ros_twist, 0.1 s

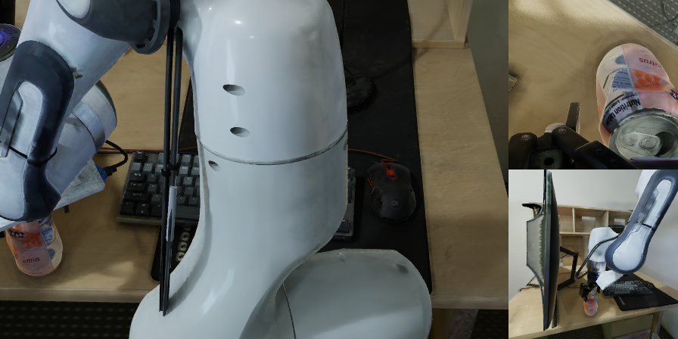R 352 350 92, 13 8 -99, -53 85 0, 88. Camera -409 3 985, 70 4 -71, 5 -100 0

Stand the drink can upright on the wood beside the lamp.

twist: {linear: {x: -0.001, y: 0.001, z: 0.005}, angular: {x: 0.00, y: 0.00, z: 0.00}}
gripper: {position: 0.088}
